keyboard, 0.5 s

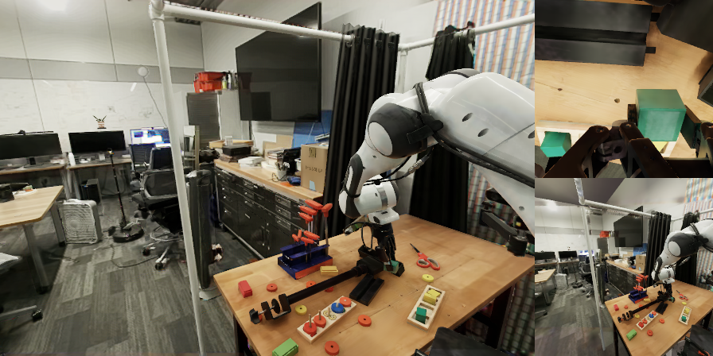R 425 528 821, 24 95 -21, 64 1 77, 37. Camera 606, -1 24 97, 100 2 0

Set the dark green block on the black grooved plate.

> a68 f29 s21 i3 e1 j2 x37
